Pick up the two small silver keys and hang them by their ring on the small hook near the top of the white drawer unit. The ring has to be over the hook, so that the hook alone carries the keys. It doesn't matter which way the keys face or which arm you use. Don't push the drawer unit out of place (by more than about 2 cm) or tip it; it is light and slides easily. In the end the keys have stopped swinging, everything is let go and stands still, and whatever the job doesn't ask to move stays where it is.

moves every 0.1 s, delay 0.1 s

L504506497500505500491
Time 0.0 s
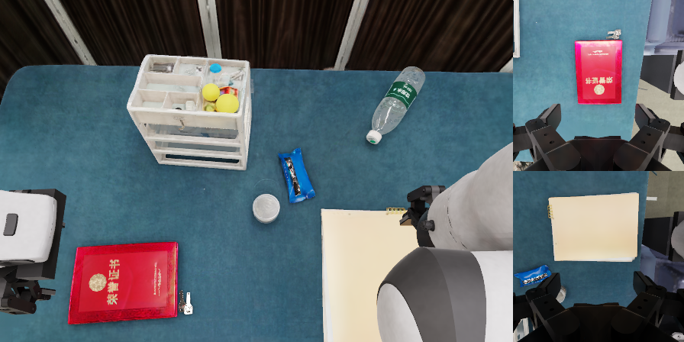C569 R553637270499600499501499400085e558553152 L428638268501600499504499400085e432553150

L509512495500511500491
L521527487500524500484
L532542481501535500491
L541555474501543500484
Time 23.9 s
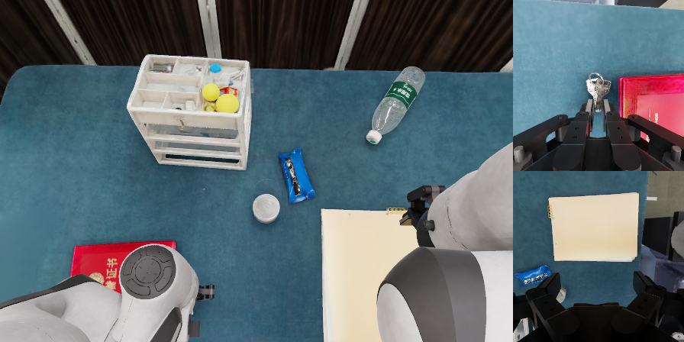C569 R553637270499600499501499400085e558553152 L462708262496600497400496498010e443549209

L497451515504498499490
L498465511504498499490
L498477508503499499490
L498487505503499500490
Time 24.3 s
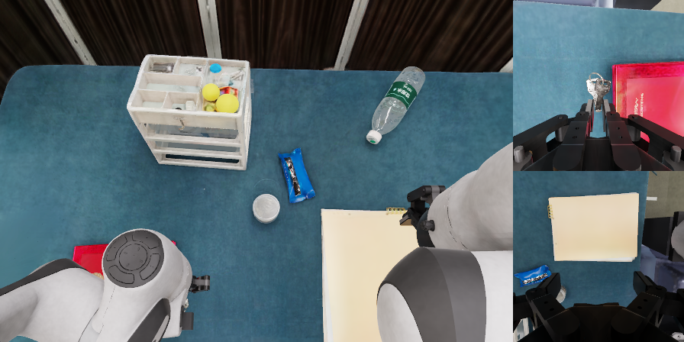C569 R553637270499600499501499400085e558553152 L462698265497600498400497497010e436546200

L498492504
L498493503
L498493504
L499493504
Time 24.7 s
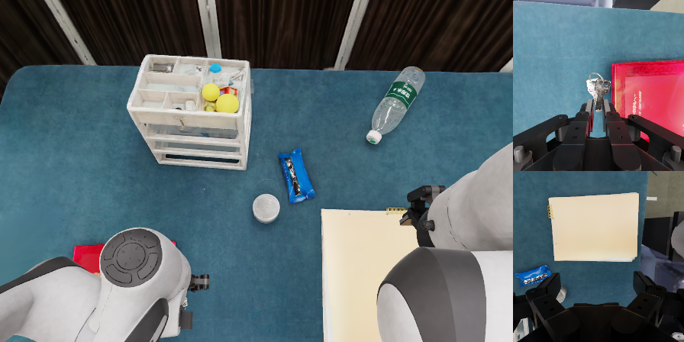C569 R553637270499600499501499400085e558553152 L461697265497600499400497497010e434546198

L500494502
L500496500
L501498499
hold
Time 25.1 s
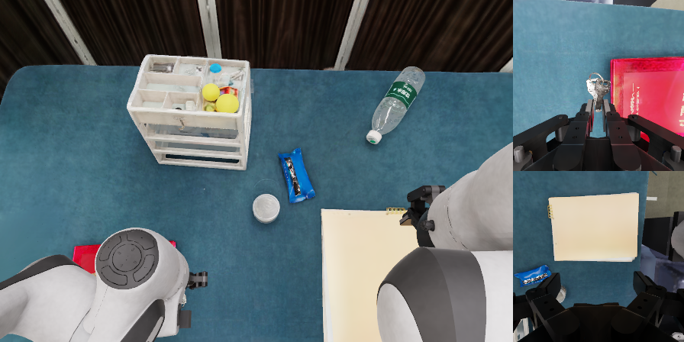C569 R553637270499600499501499400085e558553152 L461695266497600501400497496010e433546197

hold
hold
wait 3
L501498499500495500490
L500495497501490500490
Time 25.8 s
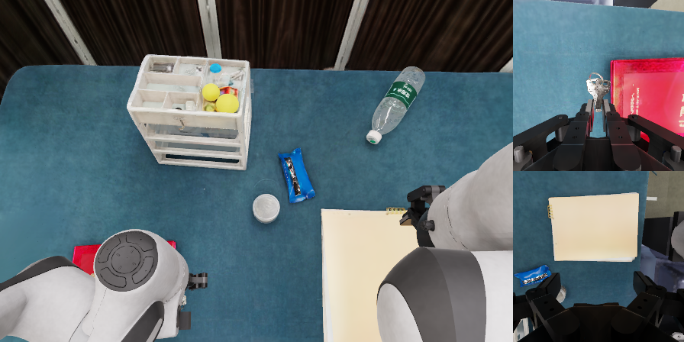C569 R553637270499600499501499400085e558553152 L461695265497600500400497495010e433545196

L500486496502477499490
L499477494504467499490
L499469498505459498490
L498464503506455498490
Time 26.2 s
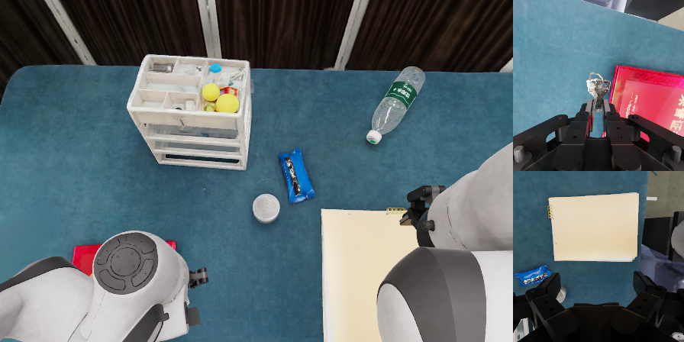C569 R553637270499600499501499400085e558553152 L462691264497600501406498467010e431545191

L497463510506453497490
L496465515506452497490
L497469519505451496490
L499472523505450495490
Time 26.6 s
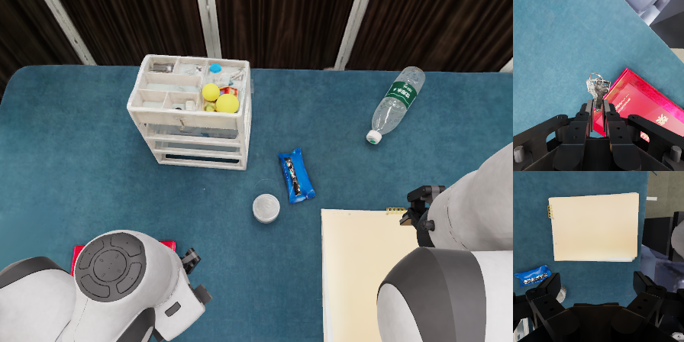C569 R553637270499600499501499400085e558553152 L461682267497600506432503427010e428545181

L501475527505450494490
L502477530504451494490
L503478531503451493490
L503479532503451493490
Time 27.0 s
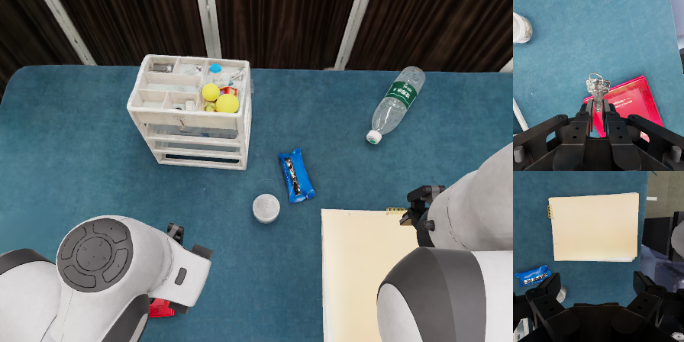C569 R553637270499600499501499400085e558553152 L461675274499599511476511403010e429545178

L504481533503451492490
L504483534503451492490
L505485534502451491490
L505487535502451490490
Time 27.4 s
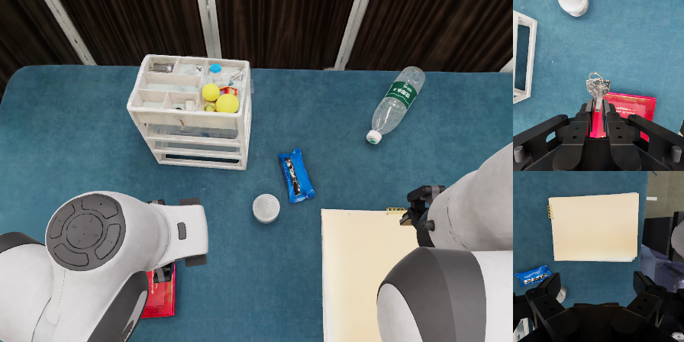C569 R553637270499600499501499400085e558553152 L461668282500599516527516405010e432545177

L506488536502451489490
L506489537502451489490
L506490538502452488490
L507490539502452487490
